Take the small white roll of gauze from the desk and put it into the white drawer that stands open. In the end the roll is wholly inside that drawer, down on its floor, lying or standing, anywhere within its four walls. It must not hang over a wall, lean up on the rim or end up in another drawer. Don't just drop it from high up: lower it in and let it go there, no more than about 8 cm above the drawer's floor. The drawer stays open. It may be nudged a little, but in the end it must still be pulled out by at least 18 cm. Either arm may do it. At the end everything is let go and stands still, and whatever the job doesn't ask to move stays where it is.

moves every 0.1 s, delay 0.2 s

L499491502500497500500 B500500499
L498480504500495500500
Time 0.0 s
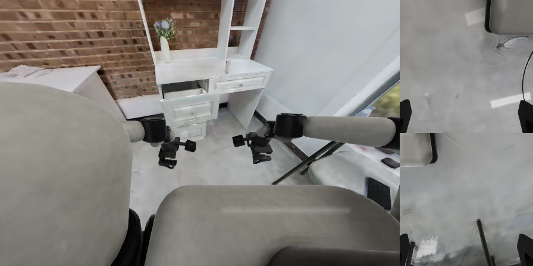C546 R562612321501600502504498600090e615525265 L469615317501600497500497400089e415525266

L497462509501491500500
L494450512501488501500
L493443513502486501500e507465493
L494442512501485500500e509464492
L492438517503485501500
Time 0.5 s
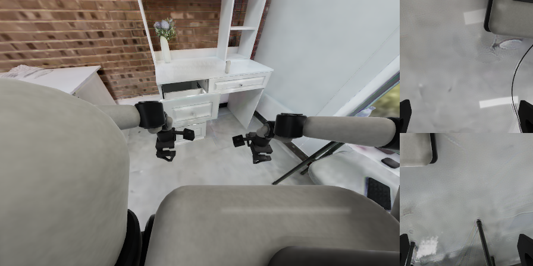C546 R562612321501600502504498600090e615525265 L468598319501600496516496401089e415518264

L495438516503486501500
L496441512501486500500
L496441512501486500500e515470495
L496442512502486500500e518469494
L498443511502487500500
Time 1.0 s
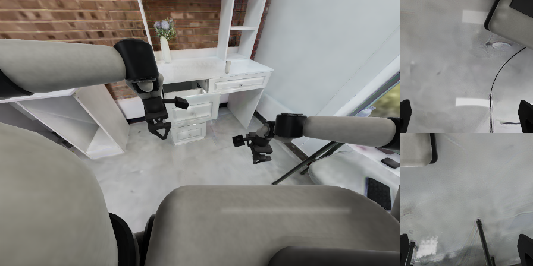C546 R562612321501600502504498600090e615525265 L464570326500600498543498410089e420504262

L500454509501490500500
L498464507501492501500
L500480503501496500500
L501491502e506493496
Le504496498
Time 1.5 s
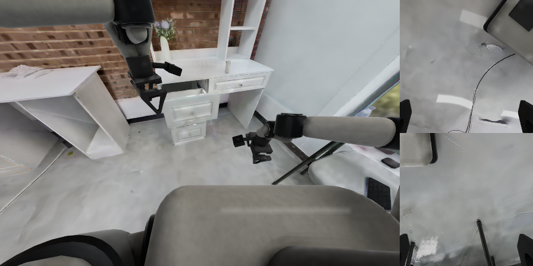C546 R562612321501600502504498600090e615525265 L462549330500600500557500418089e427494260

L501498500
L502497501
L502497501
L501498501
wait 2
B505499498
B510498496
B515498495
B518497494
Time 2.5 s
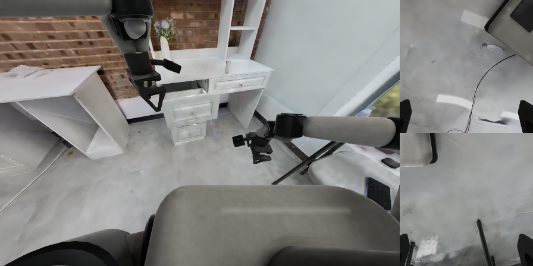C546 R562612321501600502504498600090e615525266 L462550330500600500558500418089e428493260

B519497494
B519497494
B519497494
B519497494
B519497494
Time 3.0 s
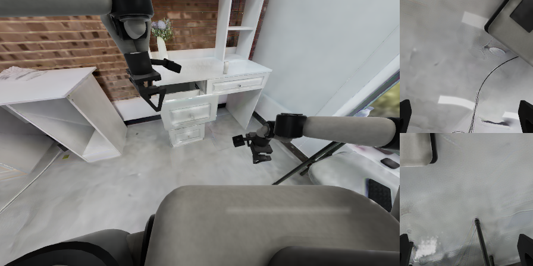C546 R562612321501600502504498600090e615525265 L462550330500600499558500418089e428493259

B518496494
B518496494
B518496494
B519497494
B519497493
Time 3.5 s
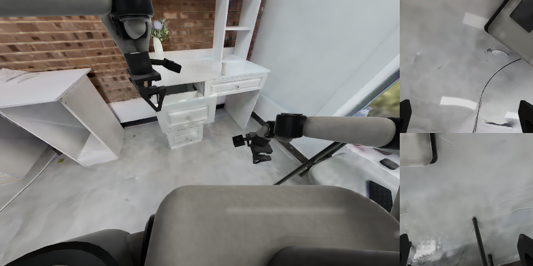C546 R562612321501600502504498600090e615525265 L462550330500600499558500418089e428493259

B519497493
B519497494
B519497494
B519496494
B519496494
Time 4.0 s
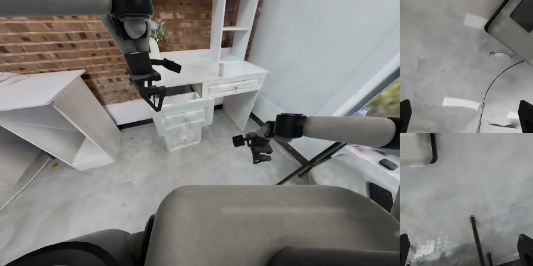C546 R562612321501600502504498600090e615525265 L462550330500600499558500418089e428493259

B519496494
B518497494
B518497494
B518497493
B519497493
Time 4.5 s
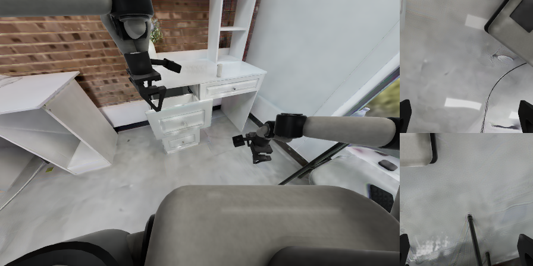C546 R562612321501600502504498600090e615525265 L462550330500600499558500418089e428493259

B519497494
B519496494
B519496494
B519496494
B519497493
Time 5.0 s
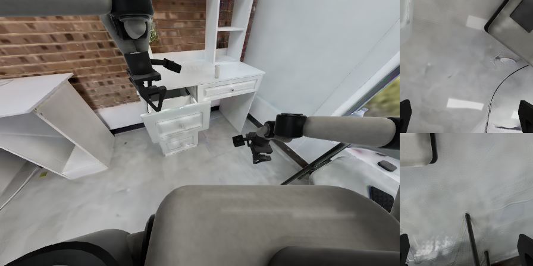C546 R562612321501600502504498600090e615525265 L462550330500600499558500418089e428493259

B519497494
B519497494
B518497494
B518497494
B518497493
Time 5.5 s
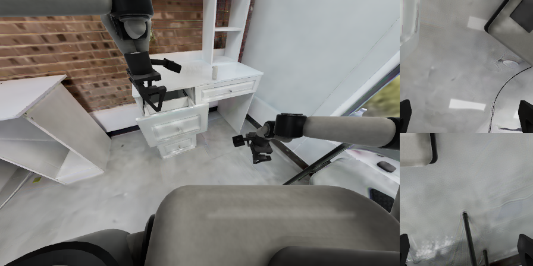C546 R562612321501600502504498600090e615525265 L462550330500600499558500418089e428493259

B519496493
B519496494
B519496494
B519497494
B519497494
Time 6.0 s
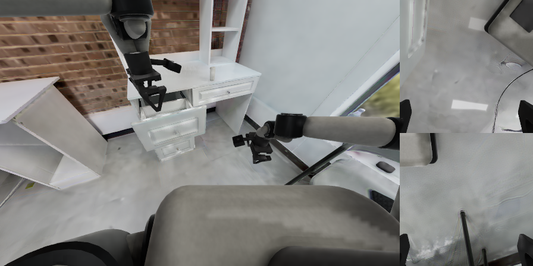C546 R562612321501600502504498600090e615525265 L462550330500600499558500418089e428493259

B519497494
B519497494
B519497494
B519497494
B519496493
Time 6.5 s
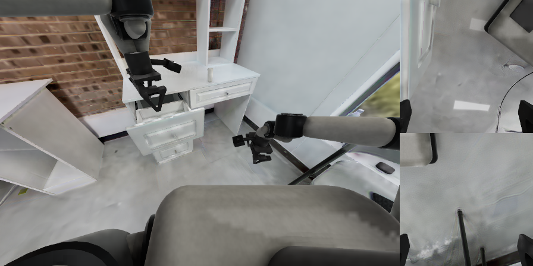C546 R562612321501600502504498600090e615525265 L462550330500600499558500418089e428493259

B519496494
B518496494
B518497494
B518497494
B519497493
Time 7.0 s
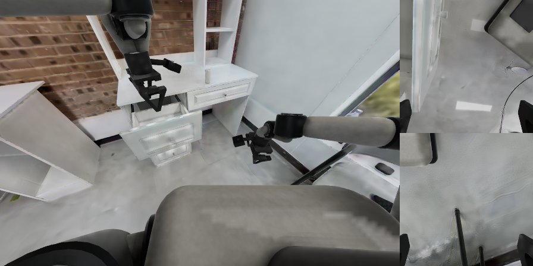C546 R562612321501600502504498600090e615525265 L462550330500600499558500418089e428493259

B519497493
B519497494
B519497494
B519497494
B519496494
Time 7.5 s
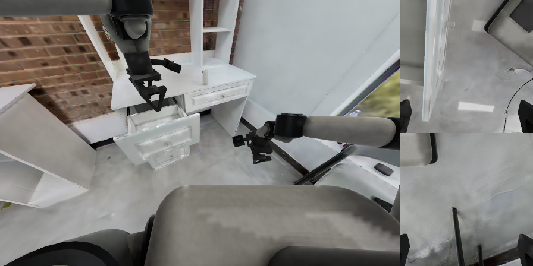C546 R562612321501600502504498600090e615525265 L462550330500600499558500418089e428493259

B519496494
B519496494
B519497494
B519497493
B519497493
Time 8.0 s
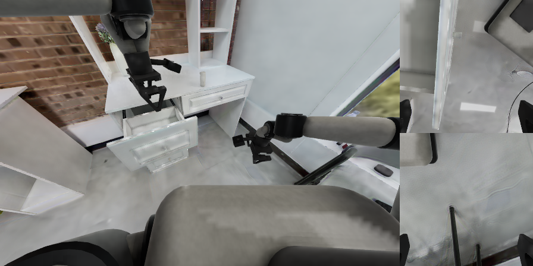C546 R562612321501600502504498600090e615525265 L462550330500600499558500418089e428493259

B519497494
B519497494
B518497494
B518497494
B518496494
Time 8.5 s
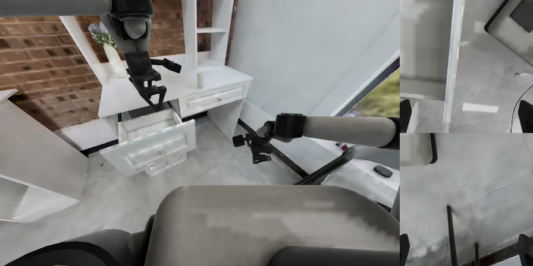C546 R562612321501600502504498600090e615525265 L462550330500600499558500418089e428493259

B519496494
B519496493
B519497493
B519497494
B519497494
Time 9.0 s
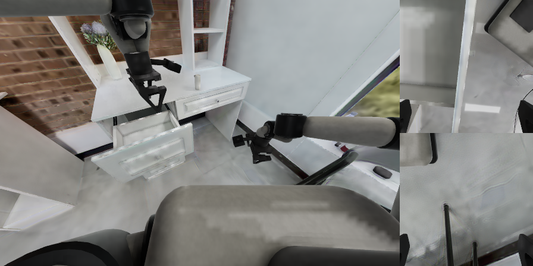C546 R562612321501600502504498600090e615525265 L462550330500600499558500418089e428493259

B519497494
B519497494
B519497494
B519497494
B519497494
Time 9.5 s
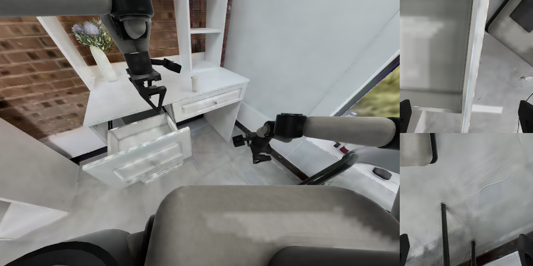C546 R562612321501600502504498600090e615525265 L462550330500600499558500418089e428493259

B519497494
B519497494
B519496493
B519496493
B519496494
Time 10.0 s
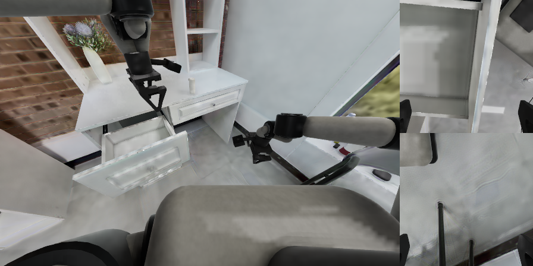C546 R562612321501600502504498600090e615525265 L462550330500600499558500418089e428493259

B519497494
B519497494
B519497494
B519497494
B519497494
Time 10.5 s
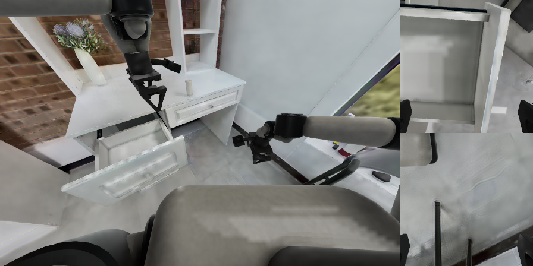C546 R562612321501600502504498600090e615525265 L462550330500600499558500418089e428493259

B519497494
B518497493
B518497493
B518497494
B519497494
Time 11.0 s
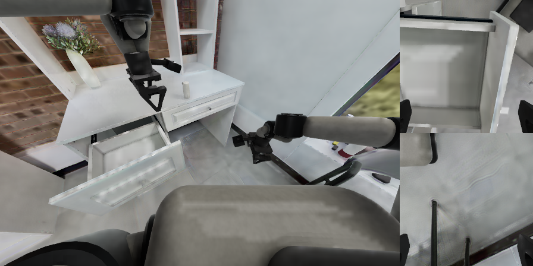C546 R562612321501600502504498600090e615525265 L462550330500600499558500418089e428493259

B519496494
B519496494
B519496493
B519497494
B519497494
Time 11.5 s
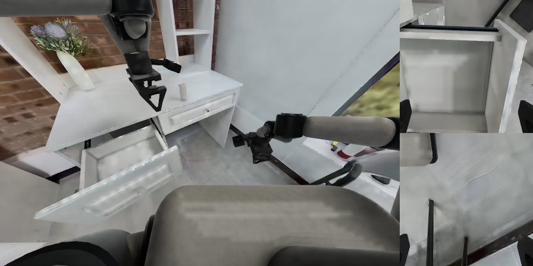C546 R562612321501600502504498600090e615525265 L462550330500600499558500418089e428493259

B519497494
B519497494
B519497493
B514498495
B509498498
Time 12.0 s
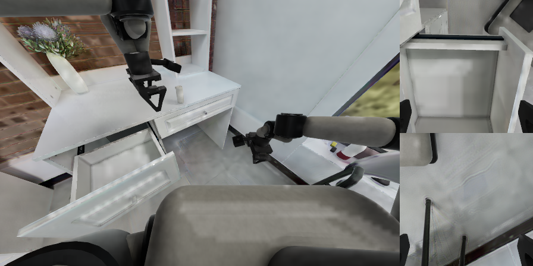C546 R562612321501600502504498600090e615525265 L462550330500600499558500418089e428493258

hold
hold
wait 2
L502500508
L504501517
L507501528
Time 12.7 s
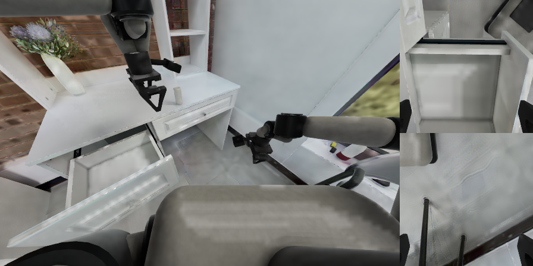C546 R562612321501600502504498600090e615525265 L462550331500600500558500419089e429493261

L508502534e520496526
L508502529e521494521
L509501527
L510499533
L509502535
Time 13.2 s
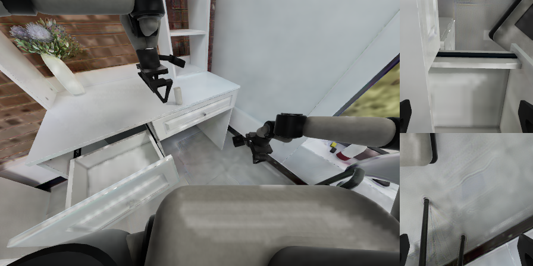C546 R562612321501600502504498600090e615525265 L465549345501600500558500419089e437492271

L509505534
L510503535e530501525
L510502536e533501524
L511502532
L511502529
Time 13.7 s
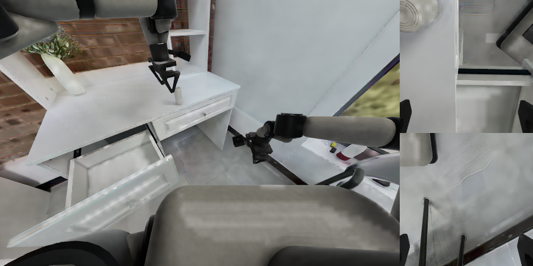C546 R562612321501600502504498600090e615525265 L468550364501600500559500419089e448494283

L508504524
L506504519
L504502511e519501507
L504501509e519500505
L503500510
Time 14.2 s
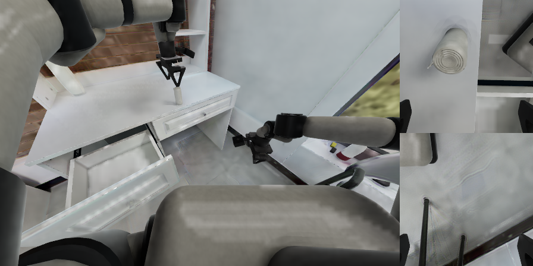C546 R562612321501600502504498600090e615525265 L472550375501600500558499418089e459496291

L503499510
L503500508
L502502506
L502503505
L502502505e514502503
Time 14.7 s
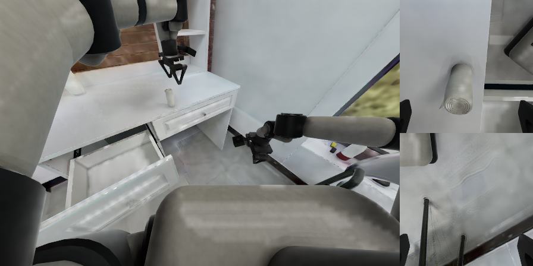C546 R562612321501600502504498600090e615525265 L472550379500600500558500419089e466497293

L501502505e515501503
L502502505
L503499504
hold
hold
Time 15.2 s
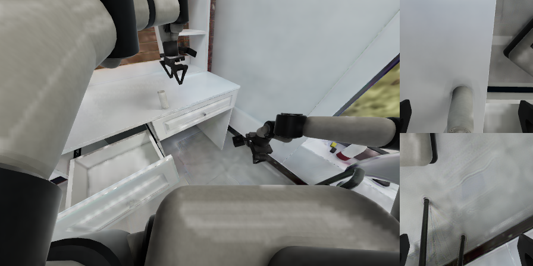C546 R562612321501600502504498600090e615525265 L473551381500600500558500418089e470498295

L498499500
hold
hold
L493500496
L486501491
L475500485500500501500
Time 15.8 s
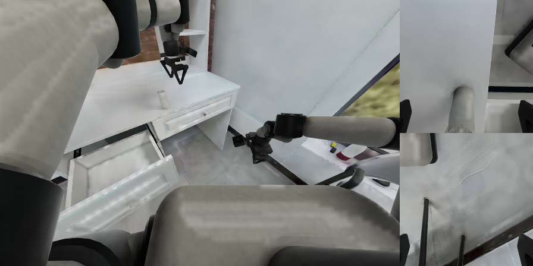C546 R562612321501600502504498600090e615525265 L473551381500600500557500418089e468497294

L466498482
L474497487
L476504488
L476513485
L482511488
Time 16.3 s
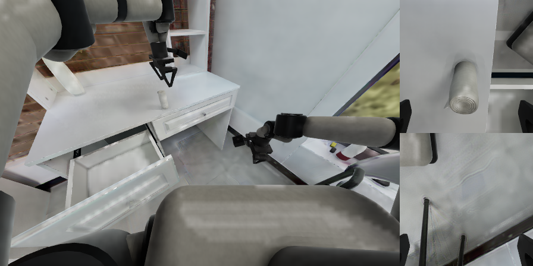C546 R562612321501600502504498600090e615525265 L461552373499600500556501417089e457495288

L487516495e493501496
L495527498e495506501
L500530498
L501529498
L499525498499499500486
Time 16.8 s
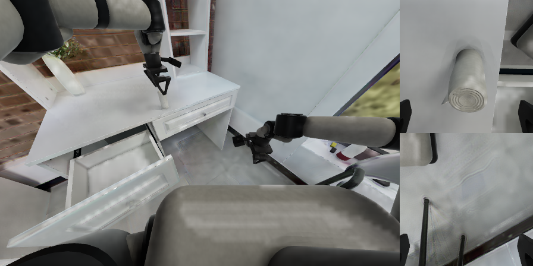C546 R562612321501600502504498600090e615525265 L457560372498600501556501417089e452495286

L498521498499499500486
L499516498499499499478
L500513498499499499486
L500507499500499500460
L501504499500500500460
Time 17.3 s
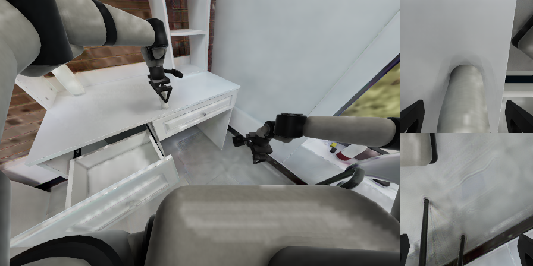C546 R562612321501600502504498600090e615525265 L457569371498600500556501417060e451498288

L501502498500500499460
L500502499500499499473
L500501499500499499473
L500502499500499500473
L500496499
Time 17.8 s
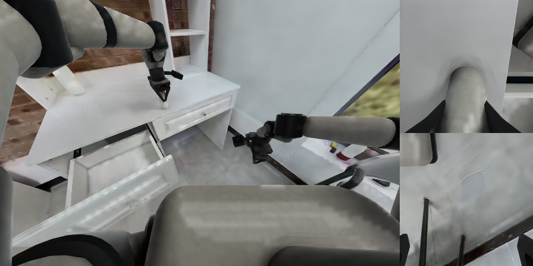C546 R562612321501600502504498600090e615525265 L457570371498600500556501417028e450499288

L500490499
L500482499
L499475500
L497482501
L498493501
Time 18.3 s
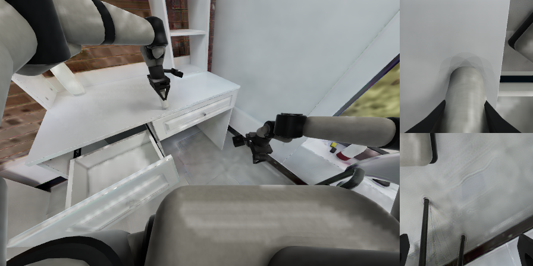C546 R562612321501600502504498600090e615525265 L457565371500600499557499418028e451498288

hold
hold
hold
hold
hold
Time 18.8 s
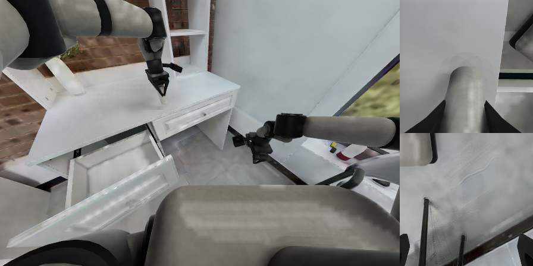C546 R562612321501600502504498600090e615525265 L457563371499600500557501418028e452496287

hold
hold
L495499492500500500505
L490498485
L483497477
L478494473
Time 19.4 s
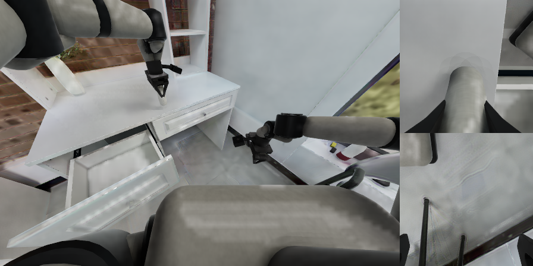C546 R562612321501600502504498600090e615525265 L455564368498600498556499417028e449495284

L480495475
L481495475
L483496472
L482496469
L488495482
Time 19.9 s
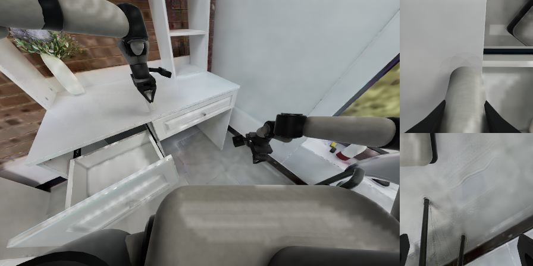C546 R562612321501600502504498600090e615525265 L445563354498600498556500417028e441491272

L490495481
L490497474
L486498466501500498500
L489497480
L493496480
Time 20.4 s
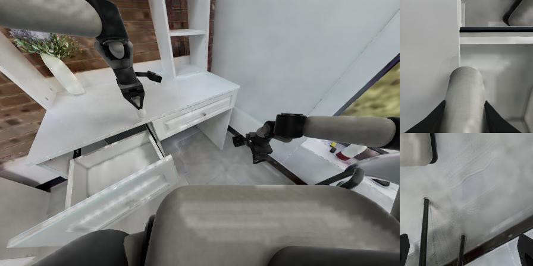C546 R562612321501600502504498600090e615525265 L438562341498600498556499417028e435489259

L494497473
L491498465
L493497479
L494498480
L494502472
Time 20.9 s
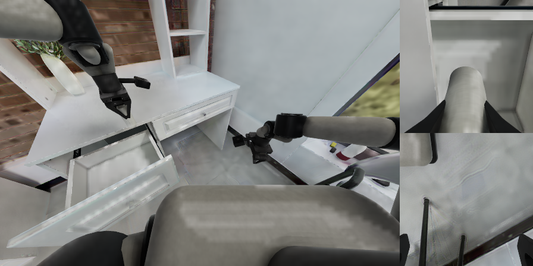C546 R562612321501600502504498600090e615525265 L434562328500600499557499418028e431489245

L492504464
L494500480
L497507485e492510481
L497518479e491514480
L495525473
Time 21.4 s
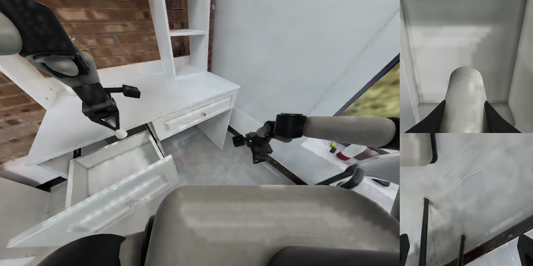C546 R562612321501600502504498600090e615525265 L431564316499600499556500417028e428492232

L493530480
L496531489
L499534492
L502524493
L502524496
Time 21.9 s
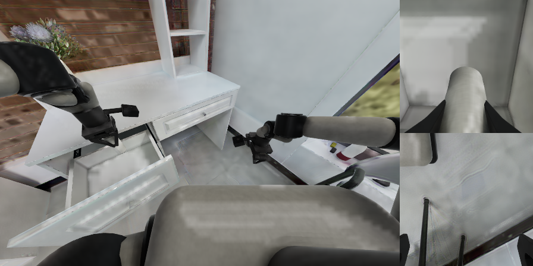C546 R562612321501600502504498600090e615525265 L428578308498600500556501417028e425497227

L502529500
L503538498
L503524498
L502525498e493507512
L501530502e492508516
